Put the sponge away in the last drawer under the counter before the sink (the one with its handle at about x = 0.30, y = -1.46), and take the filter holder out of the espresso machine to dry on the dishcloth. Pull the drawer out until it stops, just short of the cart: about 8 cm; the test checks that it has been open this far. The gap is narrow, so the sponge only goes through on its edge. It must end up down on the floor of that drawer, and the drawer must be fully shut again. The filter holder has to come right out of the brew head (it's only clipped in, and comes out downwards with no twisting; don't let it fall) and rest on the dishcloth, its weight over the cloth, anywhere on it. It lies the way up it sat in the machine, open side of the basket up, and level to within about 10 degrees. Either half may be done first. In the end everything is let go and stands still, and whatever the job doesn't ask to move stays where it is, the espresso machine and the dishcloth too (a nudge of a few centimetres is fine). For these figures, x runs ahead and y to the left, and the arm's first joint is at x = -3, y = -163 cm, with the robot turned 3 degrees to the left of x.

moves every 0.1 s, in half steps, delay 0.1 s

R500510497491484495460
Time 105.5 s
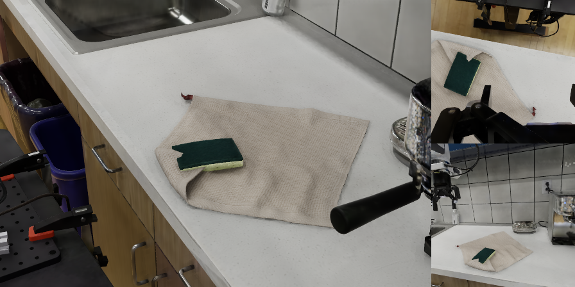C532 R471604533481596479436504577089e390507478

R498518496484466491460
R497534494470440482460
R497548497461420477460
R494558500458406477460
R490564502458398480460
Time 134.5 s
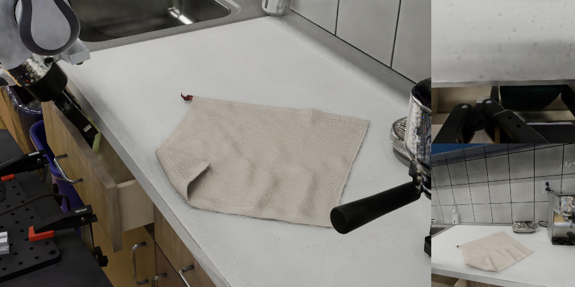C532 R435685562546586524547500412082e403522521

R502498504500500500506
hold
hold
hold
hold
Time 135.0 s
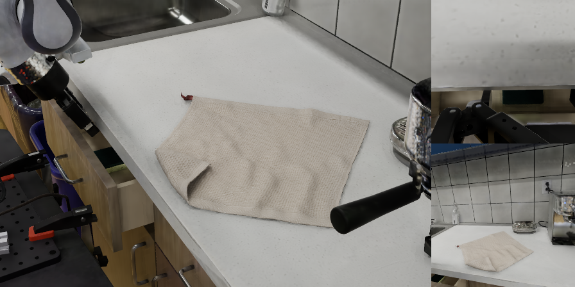C532 R435685562546586524547500412088e403522521

hold
hold
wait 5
R490480493
R478458488
R460438478
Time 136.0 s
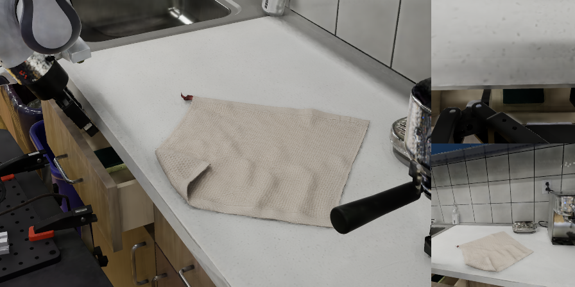C532 R434685562545586524547500412088e402521519

R447418469501498496500
R425432454504498493500
R409454442507498490500
R432510447507498487500
R459558461508500486500
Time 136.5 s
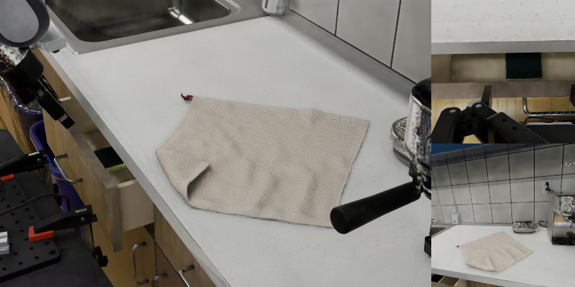C532 R423678558545586524547500412088e397517513

R490588482508500486500
R508608497507500487500
R530596518508500488500
R546578533508498488500
R561550546511498486500
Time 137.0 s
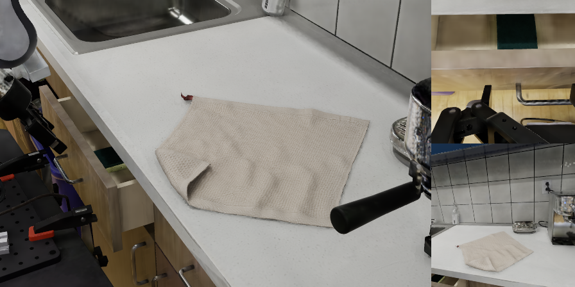C532 R422692554552581526547498412088e394525526

R571526550515498481500
R579510550516500480500
R585500553516500480500
R582498550514500483500
R579496547512500487500
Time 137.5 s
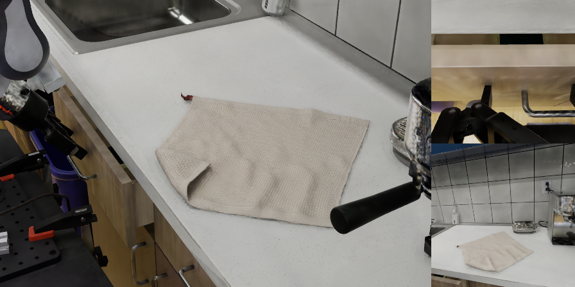C532 R432696560559575530547498412088e396532533

R572496543510500490500e538514506
R566496541510500493500
R550496531507500493500
R537496524507498493500
R526496516506498494500
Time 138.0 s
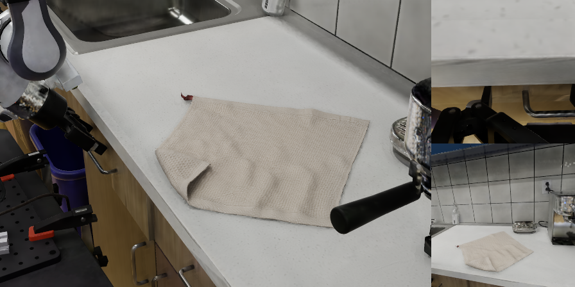C532 R439696564561573531546499411088e399534535

R519496512506496494500
R517494511506496494500
R517494511506498494500
R514494511504498496500
R512494508
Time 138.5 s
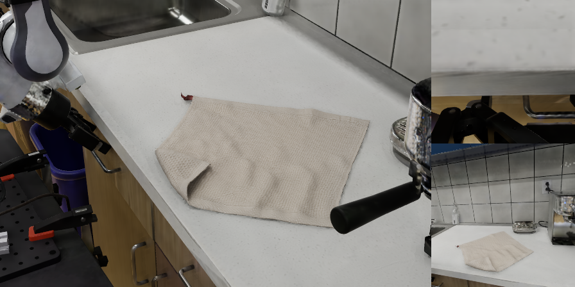C532 R441696565562572532547499412088e400534535

R507496507
R506496506
R506494506
R506494506
R506494506
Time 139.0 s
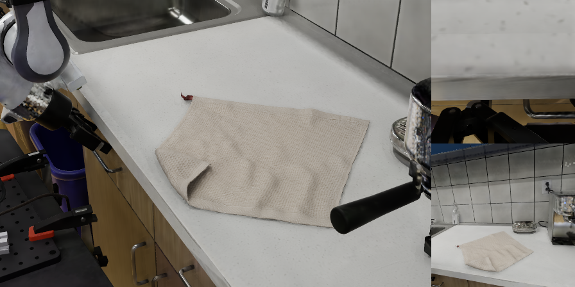C532 R441696565562571533547499412088e401534534

R506494506
R506494506
R506494506
R506494506
R506494506
R486480495
R464464483
R437436468501500501500
R412408450499502504500
R411380440493502513500
R416362437489500520500
R456356425491516524474
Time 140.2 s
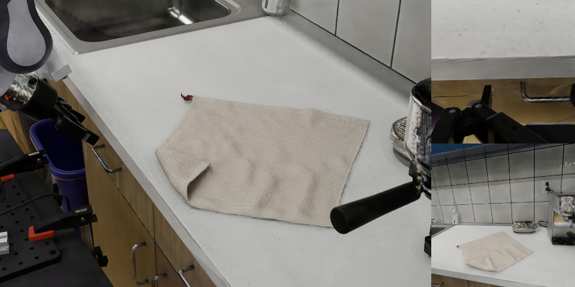C532 R435687562562572532547500412088e398526526

R495356412494534524474
R544378393500562517477
R576404382507582510488
R611418380513598501500
R623434376513604501500
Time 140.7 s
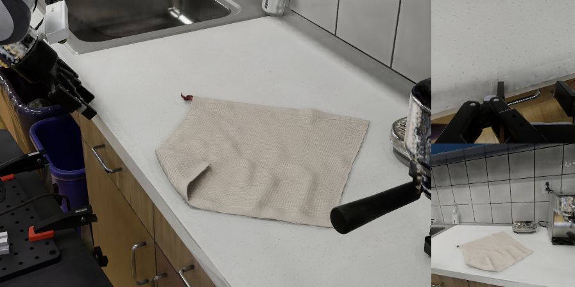C532 R443666548564576511515502401062e397511499

R611444377513602504500
R602450381514602505500
R599450387517600508500
R599450393519598509500
R599450395523596511500
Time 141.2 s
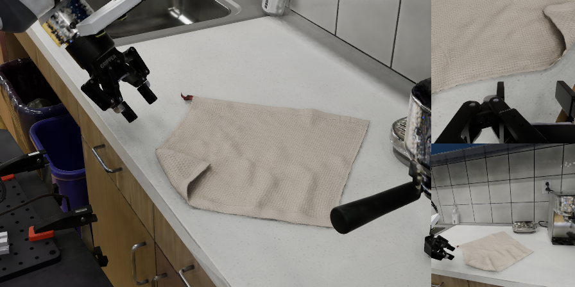C532 R473653520558575468443510419062e400508485

R598450397524594512500
R595450397529592513500
R595448400533590512500
R593448398537586510500
R595448400538582509500
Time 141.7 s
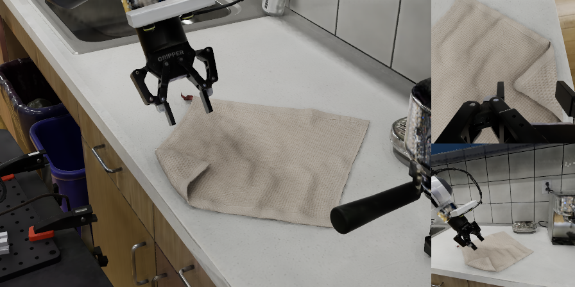C532 R494643494527583452405515471062e403508478

R592448400541578506500
R595448400543574505500
R596448398544570500500
R598448397545566499500
R598446394545562493500
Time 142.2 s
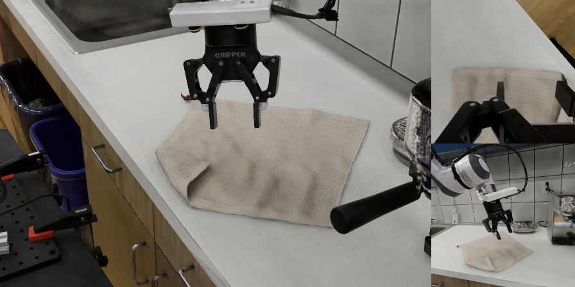C532 R511631468503595469405512527062e407509474

R599446390545558490500
R599444387543554486500
R599440384542550482500
R597438380539546479500
R594438377539542476500
